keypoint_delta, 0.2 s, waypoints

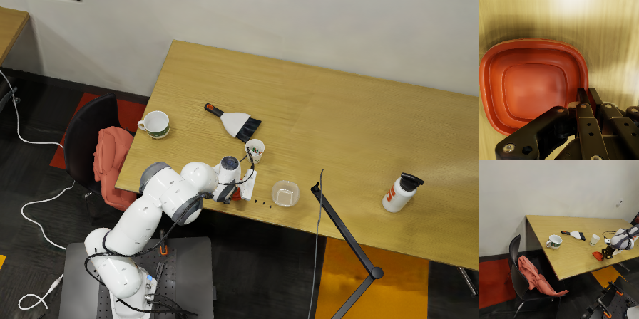R -46 1906 776, -1 100 0, -22 -1 -98, 7. Camera 1928, 0 89 45, 100 0 0

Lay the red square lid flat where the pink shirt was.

R492469503501499494504499508
